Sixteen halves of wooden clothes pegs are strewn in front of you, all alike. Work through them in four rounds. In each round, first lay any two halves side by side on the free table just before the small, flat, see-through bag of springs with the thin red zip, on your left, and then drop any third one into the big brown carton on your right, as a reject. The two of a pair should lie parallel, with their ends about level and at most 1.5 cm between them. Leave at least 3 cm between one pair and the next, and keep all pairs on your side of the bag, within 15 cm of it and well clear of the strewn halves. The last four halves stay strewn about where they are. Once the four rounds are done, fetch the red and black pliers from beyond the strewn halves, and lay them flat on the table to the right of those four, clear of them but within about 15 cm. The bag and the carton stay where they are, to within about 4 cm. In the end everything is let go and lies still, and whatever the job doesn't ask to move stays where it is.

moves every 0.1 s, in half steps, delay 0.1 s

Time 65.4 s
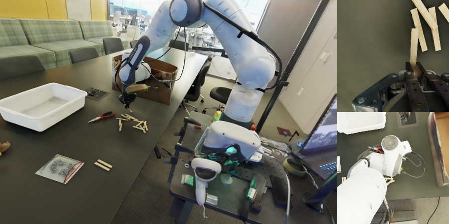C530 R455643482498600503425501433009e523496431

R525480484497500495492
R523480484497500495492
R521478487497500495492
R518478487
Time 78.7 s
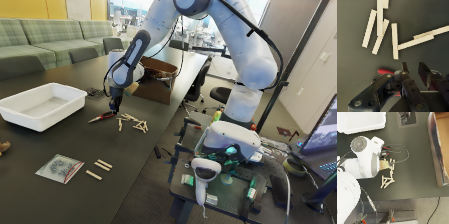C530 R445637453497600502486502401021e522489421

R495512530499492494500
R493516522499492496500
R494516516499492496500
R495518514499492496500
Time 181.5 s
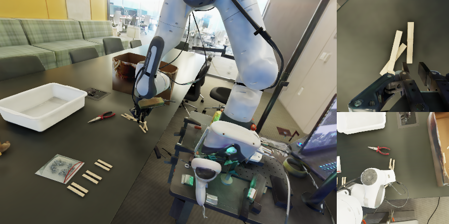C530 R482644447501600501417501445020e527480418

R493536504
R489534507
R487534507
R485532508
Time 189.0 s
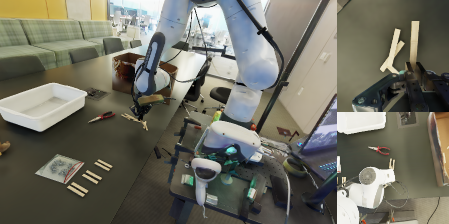C530 R481640447501600501416501445009e528477416

R470476427500492500492
R468478419500492500492
R470480419500492500492
R471482414500492500492
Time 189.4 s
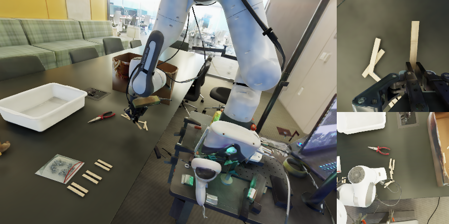C530 R475638436501600501419501442009e527476410

R480484437500494500492
R478484435500492500492
R475486432500490500492
R469486423500488500492
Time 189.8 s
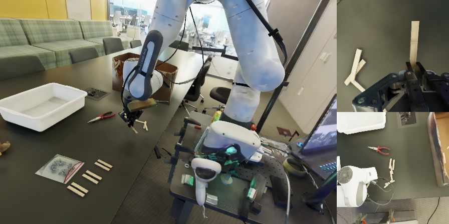C530 R471637425501600501421501439009e526476404

R475488438500490500492
R471488433502490500492
R471490431502488500492
R466492422502486500492
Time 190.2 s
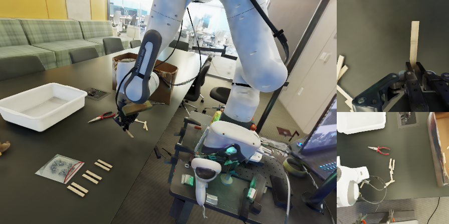C530 R467636415500600501424501435009e525476399

R473494441502488500492
R473498439502488500492
R470500437502486500492
R464502429502484500492
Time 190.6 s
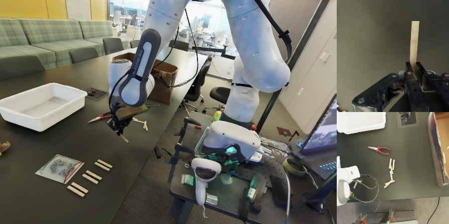C530 R462635404500600501428501430009e524476393

R472504443502488500492
R468506438502488500492
R467508434502486500492
R461508423502484500492
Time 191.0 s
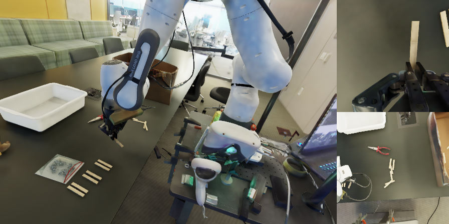C530 R458635394500600501433501426009e523477388

R469508440502486500492
R467510434502486500492
R465510432502486500492
R460510421500484500492
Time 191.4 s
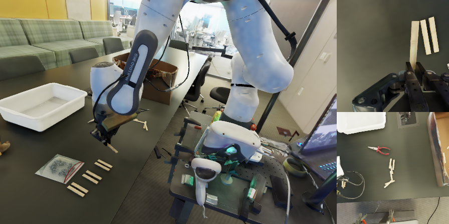C530 R453635383500600501438501422009e522478384

R468508438500486500492
R465510434502486500492
R465510432502486500492
R458510422502484500492
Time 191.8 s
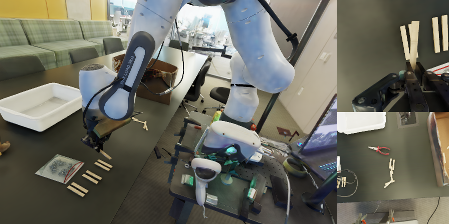C530 R448635373500600501443501418009e521481380

R466510438502488501492
R465510434502488501492
R464512430502488500492
R458512422502486500492
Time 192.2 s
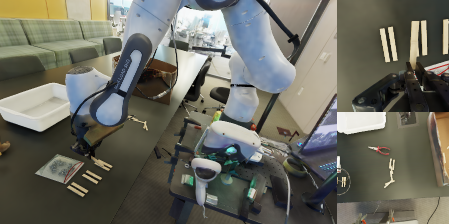C530 R443634362500600501448501415009e520483375

R466512436502488500492
R463516435502490501492
R463520431502490501492
R458522420502488500492
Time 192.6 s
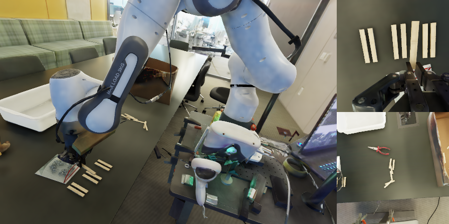C530 R439635352500600501452501412009e519487371

R464520437502490500492
R461526433502490500492
R459532432502492501492
R458534430502492501492
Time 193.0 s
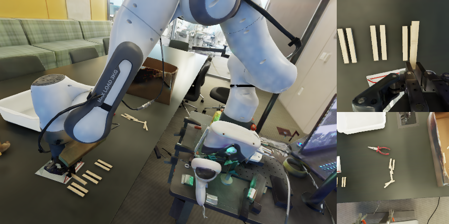C530 R434636342500600501456501410009e517492367

R461544433502492501492
R465548443502492501492
R471548456502494501492
R476548471
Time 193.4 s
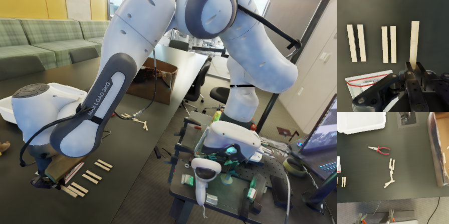C530 R430640332500600501459501409009e515499363

R481546482
R485540489
R490536492
R492532494
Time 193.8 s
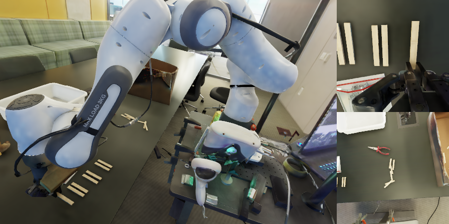C530 R429645330500600501460501409009e513504361

R493528496
R495524495
R495524495
R495522495
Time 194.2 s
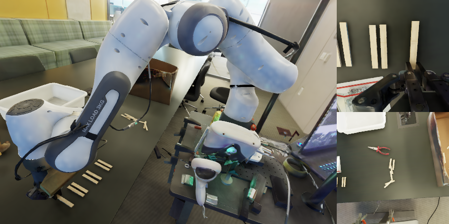C530 R428648330500600501460501409009e513507361

R495520495
R495516495
R495514495
R495510495
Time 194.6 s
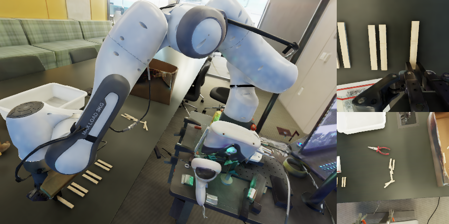C530 R428650329501600501460502409009e512508361

R495510497
R497508497
R497506497
R497504497
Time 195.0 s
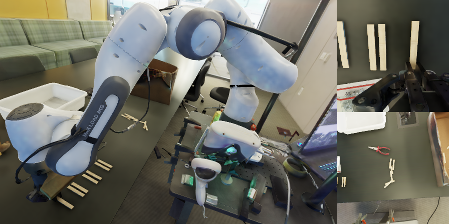C530 R428651329500600502460502408009e512509361

hold
hold
hold
hold
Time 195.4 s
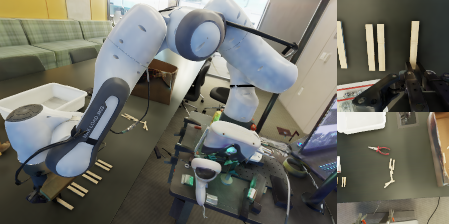C530 R428651329500600502460502408009e512510360

hold
hold
hold
hold
R502500501498500499514
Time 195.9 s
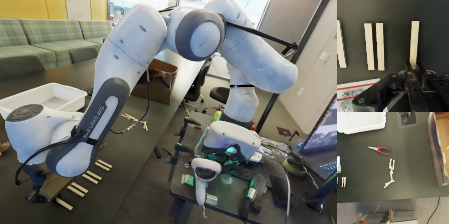C530 R427651329499600502460502408009e512510361

R502500501498500499512
R502484501498500499512
R502468501
R510440516
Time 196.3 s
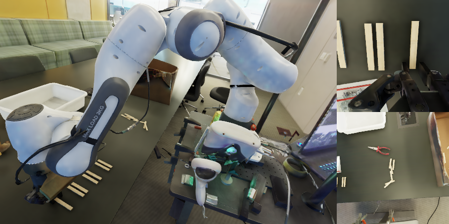C530 R427651329500600502460501408021e512509361

R522414532500500500500
R540412556500502498500
R558420576501504498500
R571434590501504498500
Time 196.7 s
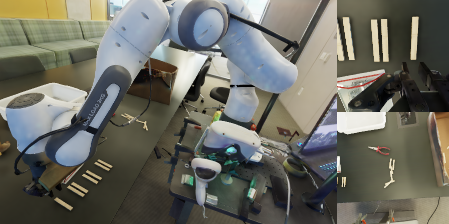C530 R427643332499600501458500409021e513503363

R563454573
R566464575501504498500
R567468578501506498500
R571470588500508498500
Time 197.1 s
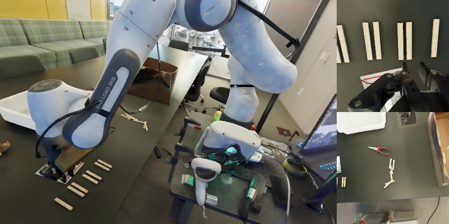C530 R433639342499600501455501411021e516494367

R559472572500506498500
R559472574500508498500
R562472575500510498500
R566474583500512500500
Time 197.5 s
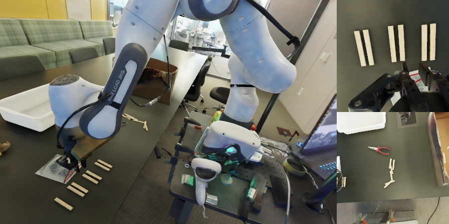C530 R440638353500600502451501413021e518488371

R556476569498510500500
R558476570498512499500
R561476574498514499500
R564478583498516499500
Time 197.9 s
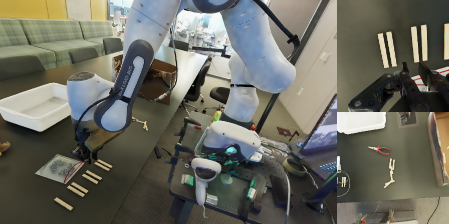C530 R446638363500600502446502416021e519484375

R554478567498514499500
R556478571498514500500
R557476573498516500500
R563478581498518500500
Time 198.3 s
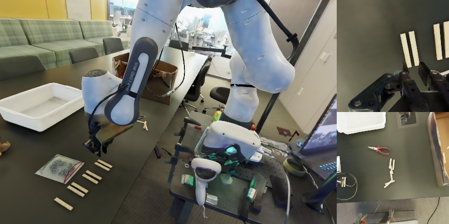C530 R452638373500600502439502421021e521481379

R553478565498514499500
R554476569500514498500
R555476573500516500500
R559476582498518500500
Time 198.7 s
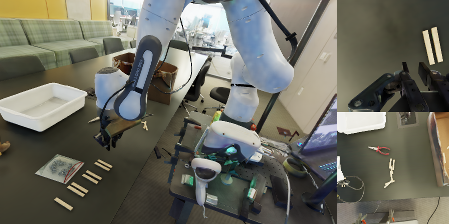C530 R459637383501600502433502426021e522478383

R551478566498516500500
R552478570498516500500
R554478571498518500500
R559478580498518500500
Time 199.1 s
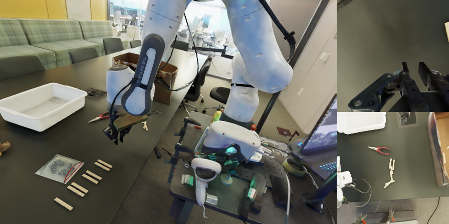C530 R465637393501600502427502432021e524476388

R551478566498514500500
R552478570498514500500
R553478572500516500500
R558480578500518500500
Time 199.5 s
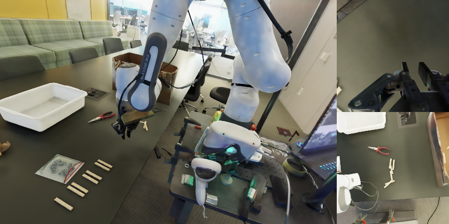C530 R471637404501600502421502438021e525475393

R549480564500514500500
R551480566499514502500
R553480572499514502500
R559482580499516502500
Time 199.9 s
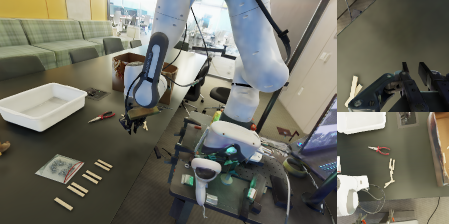C530 R477637414501600502417502445021e527474397

R548482562498514500500
R550484562498514500500
R551488564498514500500
R552490568499514502500
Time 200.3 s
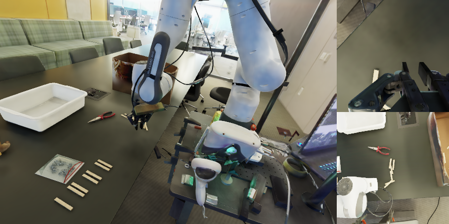C530 R484638425501600502413502452021e528473403

R544488553499510502500
R538492546498510500500
R534496537498510500500
R531498534498508500500
